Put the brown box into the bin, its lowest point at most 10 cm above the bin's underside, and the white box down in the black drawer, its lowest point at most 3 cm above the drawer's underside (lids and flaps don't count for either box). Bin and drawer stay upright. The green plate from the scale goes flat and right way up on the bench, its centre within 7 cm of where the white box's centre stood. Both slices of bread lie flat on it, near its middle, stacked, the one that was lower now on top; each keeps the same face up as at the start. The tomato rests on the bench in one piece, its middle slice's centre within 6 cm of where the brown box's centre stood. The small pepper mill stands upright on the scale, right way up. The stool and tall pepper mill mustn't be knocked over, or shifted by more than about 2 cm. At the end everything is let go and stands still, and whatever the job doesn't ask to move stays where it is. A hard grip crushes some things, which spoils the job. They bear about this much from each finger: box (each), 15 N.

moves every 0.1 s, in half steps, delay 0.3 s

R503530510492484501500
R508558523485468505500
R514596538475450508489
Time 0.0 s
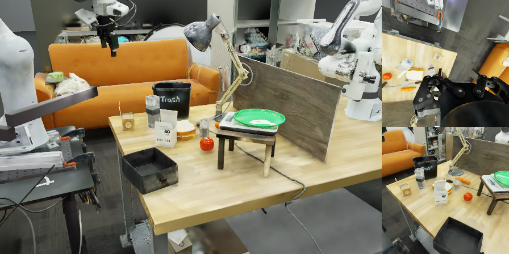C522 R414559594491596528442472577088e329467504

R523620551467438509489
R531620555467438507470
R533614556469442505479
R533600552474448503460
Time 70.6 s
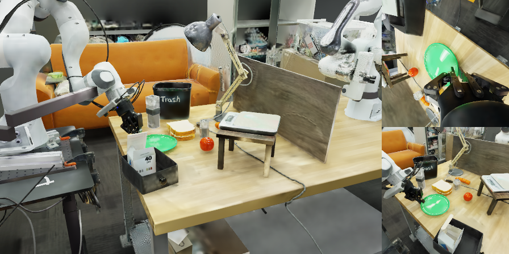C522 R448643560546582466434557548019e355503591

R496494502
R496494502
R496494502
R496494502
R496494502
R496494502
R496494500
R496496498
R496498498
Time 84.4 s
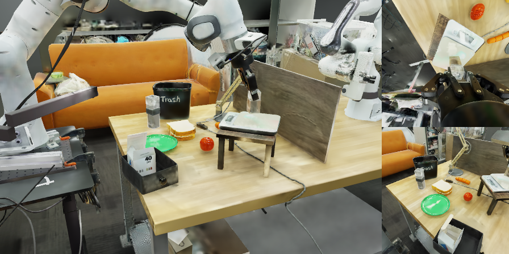C522 R556584514535594503493500600038e417498530

R518532506
R518532506
R518528506
R518522504
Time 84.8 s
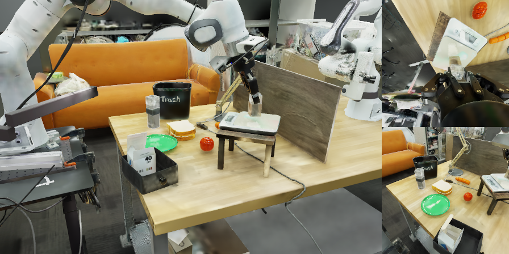C522 R557587514535594503493500600038e419501530

R520518504
R520514504
R520514504
R518516504
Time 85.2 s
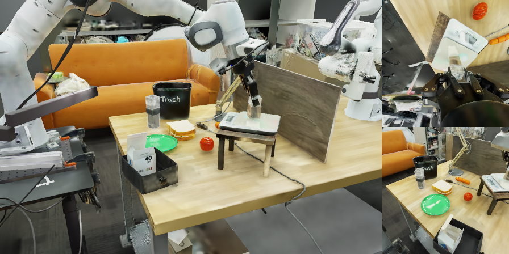C522 R556589514534594503493499600038e419502530

R516516504498500502521
R512512501500500502521
R508506501500502502520
R502500500500502502511
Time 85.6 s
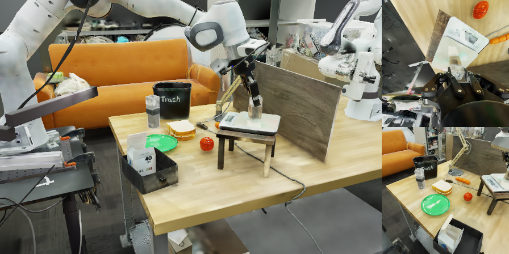C522 R558590514534594503492500600038e420503530

hold
R494498499
R494500499
R494500497
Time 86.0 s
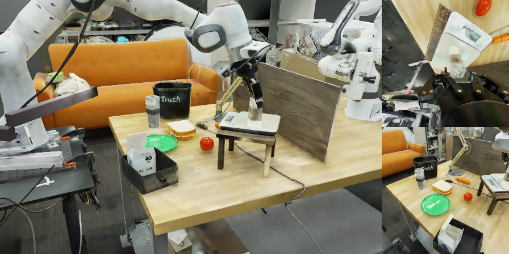C522 R560591514534594502492501600058e421505530

R494500497
R494500497
R494500497
R494500497
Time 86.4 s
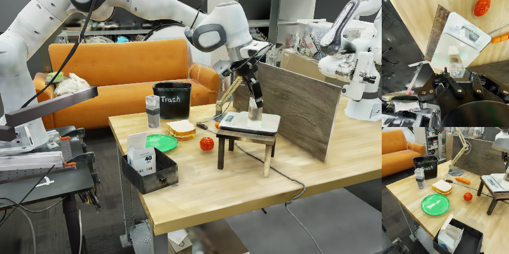C522 R560591514534594503493500600058e421506529

R494500497
R494500497
R494500499
R496500500
R496498502
R496498502
R498498502
R498496502
R498496500
hold
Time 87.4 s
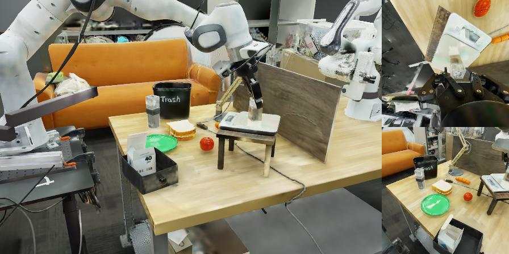C522 R559591514534594502493500600058e421505530

hold
hold
hold
hold
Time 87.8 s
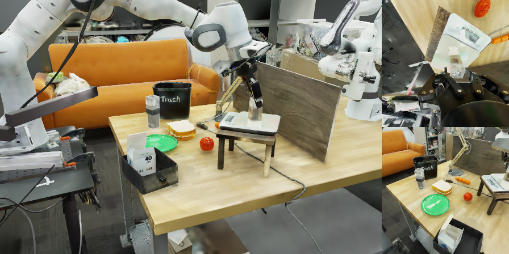C522 R559591514534594502493501600058e421505530

hold
R492472501
R480444500
R463426506500500502509
R446418515501498506509
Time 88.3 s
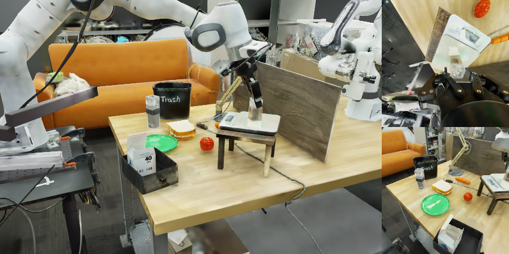C522 R559591514533594502493500600058e421505530

R424452533503496514517
R409488547502496520511
R395534560499496526508
R389566567497494528500
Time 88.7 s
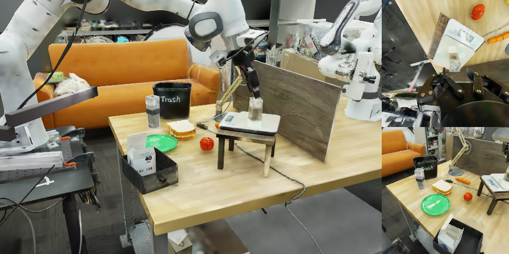C522 R555581515533594501492501600069e417499531

R384584571497494530500
R385588569497494528500
R391590563497494528500
R396592558497494526500
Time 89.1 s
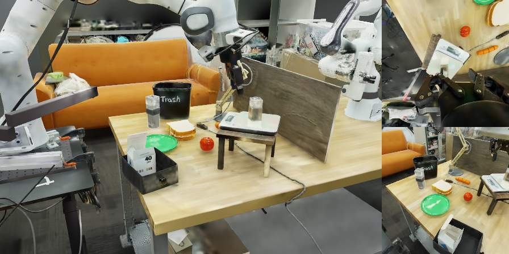C522 R541585524521598502490500599079e411492534

R419604544498496520500
R440618532499498514500
R468628521499498508500
R491638513
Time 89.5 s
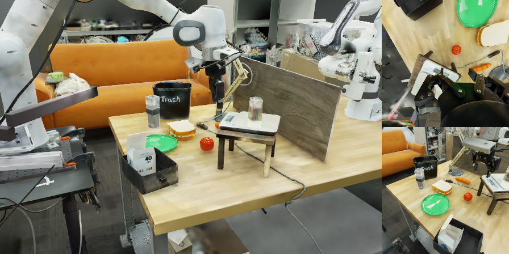C522 R524601534506600500486500599079e409491539

R507620509500500500500
R517600510
R525562509504502496500
R531532507507502495500
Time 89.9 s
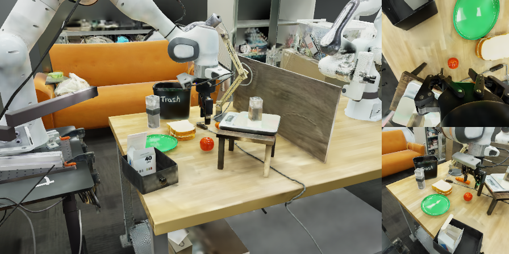C522 R514618538499600498484502599079e410494542

R535512508507502493500
R537504508507502493500
R535504508507502493500
R533504507507502495500
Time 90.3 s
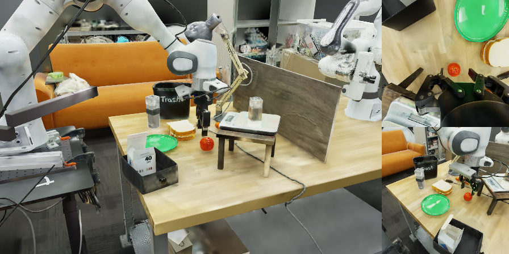C522 R512628538497600497484503599079e413498544

R530506505506500497500
R522508502
R512510499
R504508500
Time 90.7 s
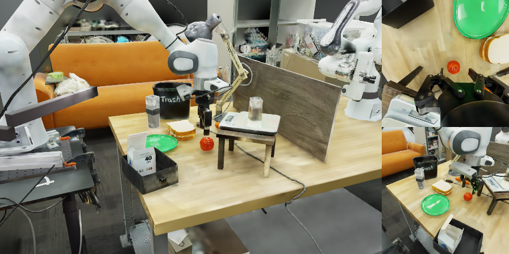C522 R514627538499600498485502599079e414498544

hold
R498498504
R498496502
R496494500
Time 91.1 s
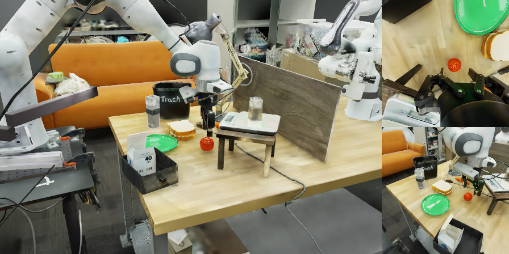C522 R517629538500600500485500599079e416501543

R496496500
R494496499
R494496499
R494496499
R494496499
R494496499
R494496499
R494496499
R494496499
R494496499
R494496499
R494498499
R496498500
hold
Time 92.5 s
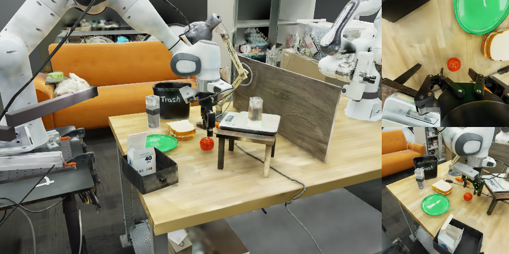C522 R517629539500600500485500599079e416501543

hold
hold
hold
R500522498498496500493
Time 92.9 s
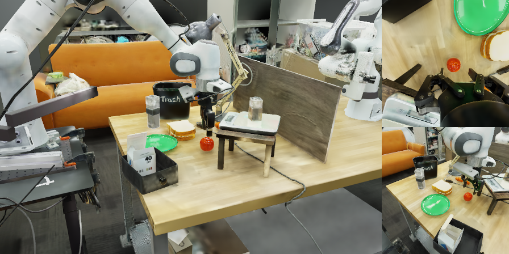C522 R517628539500600500485500599079e415500543

R500540498500490500493
R502546498500490498495
R508554501500492498500
R514554503
R520552504
R524548504501500494500
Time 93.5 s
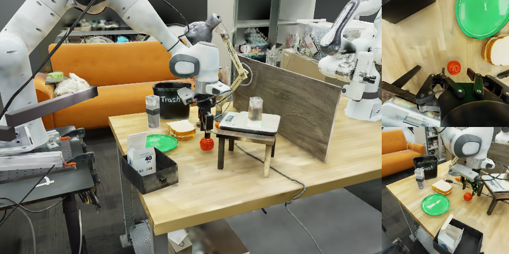C522 R514631538498600500481500598071e416501543

R526544503503500492500
R528536503503500492500
R528534503503500492500
R528534503503500494500
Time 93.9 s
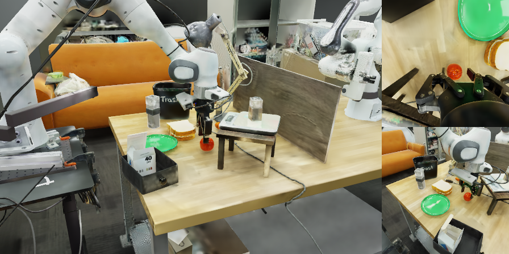C522 R513636538497600499480501598071e417503544

R528536505503500494500
R530532505503500494500
R530528505503500492500
R530524503503502492500
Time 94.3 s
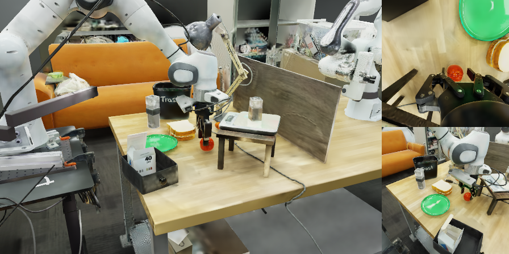C522 R513638538497600498480501598071e417505544

R530522503505502492500
R528520503505502494500
R528520503503500494500
R524518502
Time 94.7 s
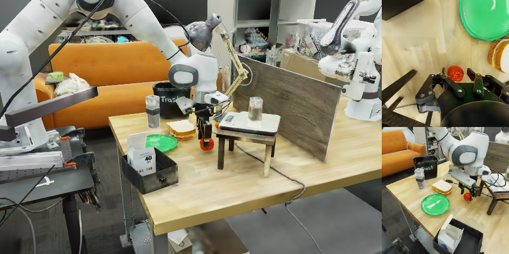C522 R513640538497600498479501598071e418506544

R516514502500500496469
R510508503500500498469
R504502502500500500472
R500498502500500500483
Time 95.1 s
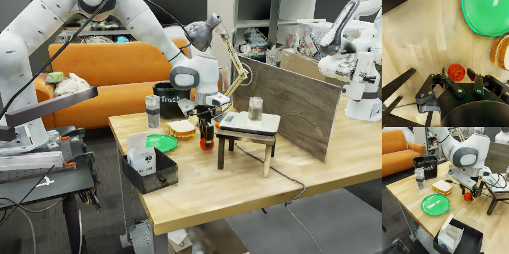C522 R515641538499600499480501598071e419507543

R496498502500500500485
R496498500500500502485
R496498500500500500485
R496498500
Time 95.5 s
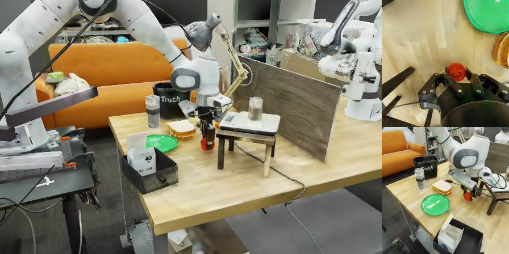C522 R517642539500600499480501598055e420509543

R496498500
R496498500
R496498500
R496498500
R496498500
R496498500
R496498500
R496498500
R496498500
R496498500
R496498500
R496498500
R496498500
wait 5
